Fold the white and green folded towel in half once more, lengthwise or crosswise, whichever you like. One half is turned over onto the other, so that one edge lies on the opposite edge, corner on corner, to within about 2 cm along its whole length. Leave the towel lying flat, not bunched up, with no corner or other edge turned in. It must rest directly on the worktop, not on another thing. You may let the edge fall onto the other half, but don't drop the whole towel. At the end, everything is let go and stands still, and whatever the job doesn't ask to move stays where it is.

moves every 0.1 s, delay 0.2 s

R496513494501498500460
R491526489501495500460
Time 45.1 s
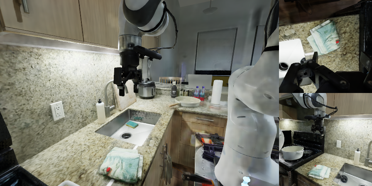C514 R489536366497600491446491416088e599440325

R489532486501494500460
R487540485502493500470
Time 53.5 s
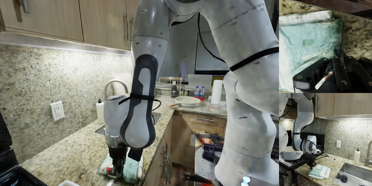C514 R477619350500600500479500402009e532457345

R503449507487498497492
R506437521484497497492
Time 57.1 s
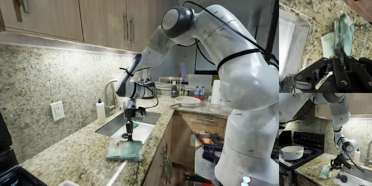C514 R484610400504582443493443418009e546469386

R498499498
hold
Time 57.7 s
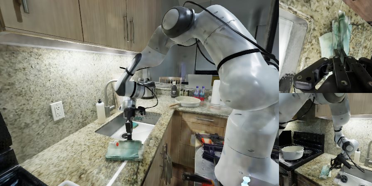C514 R483609399503581442494442419009e546469386

R500496503500500500540
R500493505500500500540
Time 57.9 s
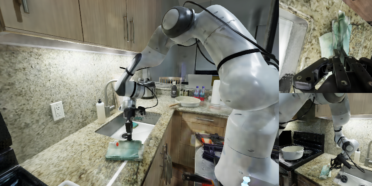C514 R483609399503581442494442419015e546469386

R500482508500500500540
R500472511501500500540
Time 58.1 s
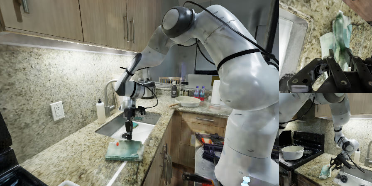C514 R483609399503581442494442419038e546469386

R501453511501500500540
R501437510501500500531
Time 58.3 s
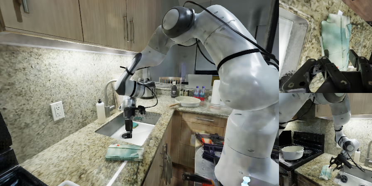C514 R482608400503581441494441419052e547469386

R502425507502500500522
R503420504502501499512
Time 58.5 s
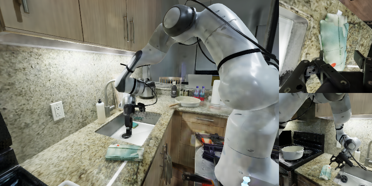C514 R482602402502580441494441420071e548467385

R504429501502501498500
R505440499502501498500
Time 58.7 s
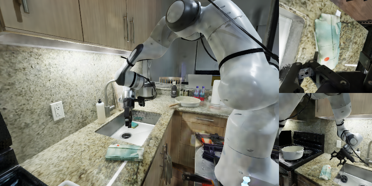C514 R481592404502580440496441420086e550463382

R505463498502502498500
R504481497502502498500
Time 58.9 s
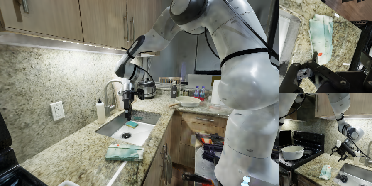C514 R482579404502581441496441419088e553457377

R504494497501502497500
R504499497501502497500
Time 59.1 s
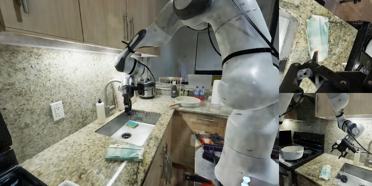C514 R481575405502581441497441419088e554456375

R504500497501502497500
R504500497501502497500
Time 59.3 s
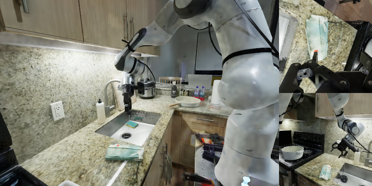C514 R482574404502581441497441419088e554455374

R504500498501502498500
R503499499
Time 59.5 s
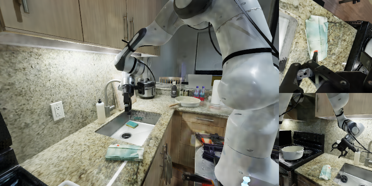C514 R482574404502581441495441419088e554455374

R502498500
R502498500
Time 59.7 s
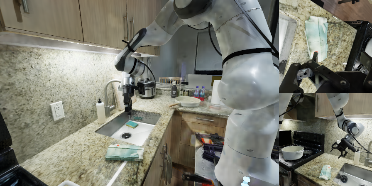C514 R482575404502581441494441419088e554455374

R501498501
hold
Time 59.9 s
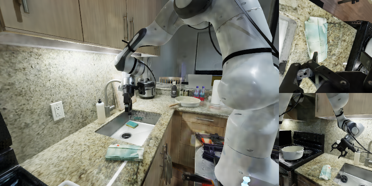C514 R482574404502581441494441419088e554455374

hold
R500502501
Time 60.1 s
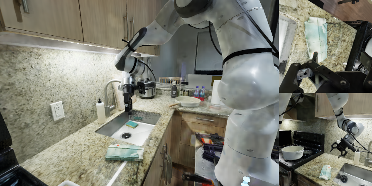C514 R483574403502581441494442419088e555455374

R500502501
R500502501
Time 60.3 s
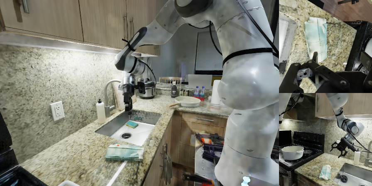C514 R483574403502581441494442419088e555454373

R500502501
hold
